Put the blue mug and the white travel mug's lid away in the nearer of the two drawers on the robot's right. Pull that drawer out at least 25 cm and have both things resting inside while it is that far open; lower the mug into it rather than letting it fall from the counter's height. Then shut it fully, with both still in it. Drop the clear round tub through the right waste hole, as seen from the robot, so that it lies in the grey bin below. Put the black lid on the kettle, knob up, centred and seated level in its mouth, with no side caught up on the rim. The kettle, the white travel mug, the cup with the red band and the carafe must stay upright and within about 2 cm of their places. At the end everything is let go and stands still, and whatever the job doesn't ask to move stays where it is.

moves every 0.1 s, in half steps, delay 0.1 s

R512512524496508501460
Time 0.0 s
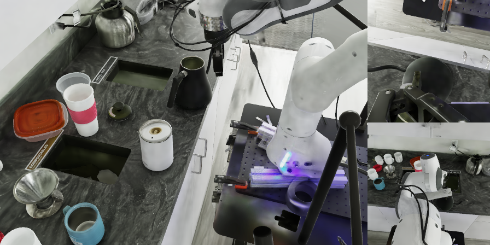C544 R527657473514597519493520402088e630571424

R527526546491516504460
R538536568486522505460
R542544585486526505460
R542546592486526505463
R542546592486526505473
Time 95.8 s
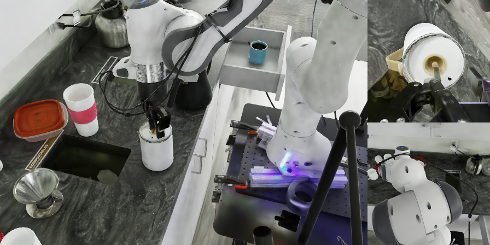C544 R481670415504599486550486415042e587556437

R505512503501500496500
R507516504
R507520504502500494500
R507524504
R505520503
R504516501
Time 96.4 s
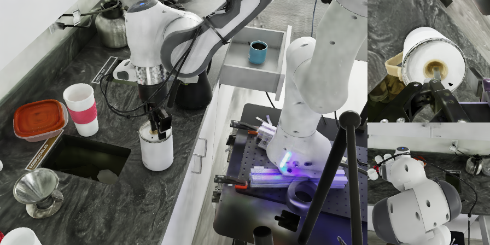C544 R482672415506599486550485415042e585556437

R504510501
R502508501
R502506501
R502506501
R502506501
R501506502
R499506502
R499504502
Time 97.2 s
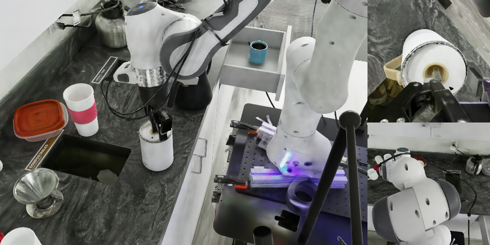C544 R482673415508599486550484415042e584556437

hold
hold
hold
hold
hold
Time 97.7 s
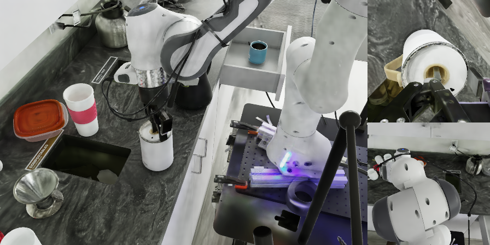C544 R482674415507599486550485415042e584556437

hold
hold
R500498500500500500484
R500498500500500500484
R500498500500500500486
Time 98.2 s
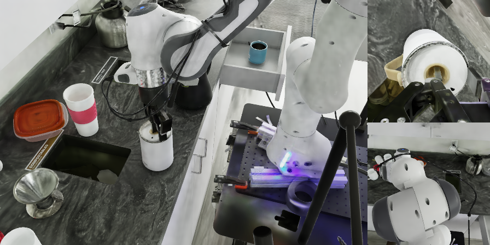C544 R482674415507599486550485415036e584556437

R500498500500500500494
R500500500500500500494
R501500498500500500494
R501498498
R501500498
R501500498
R500500500
R500498500
R500498500
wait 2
R500476500500500500489
R500452500
R521432514501512498490
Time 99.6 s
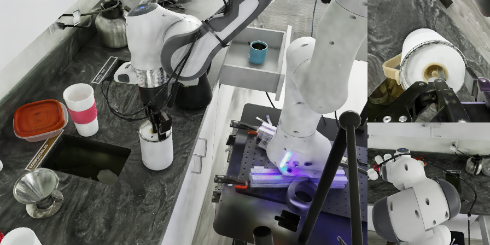C544 R482673415506599486550485415032e587556437

R544420530503524495490
R566428547503532495490
R580442556503534495490
R591456561503532495490
R597468565503532495490
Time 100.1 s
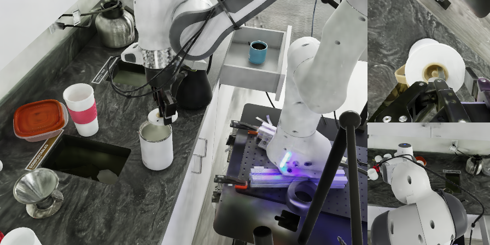C544 R488663421506599487538486408032e597557437

R597474565503530497490
R595478564503530497490
R592480566501530498490
R590482567501530498490
R590484567501530498490
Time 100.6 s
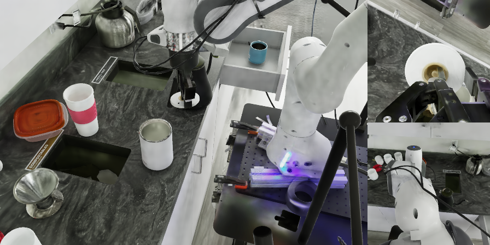C544 R503659435506599489519488402032e615562436

R587488569501528498490
R583490570501528498490
R581492569501528498490
R579494570499528498490
R576494572499528498490
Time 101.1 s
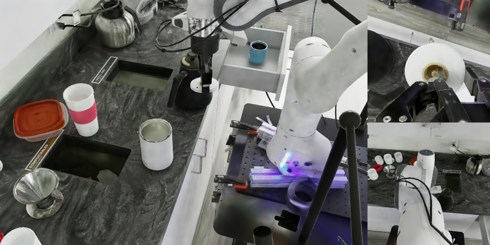C544 R515657448505599490503490401032e628568431

R574496571499528498490
R570498572499528498490
R568500572499528498490
R566502571499528498490
R564504573499528498490
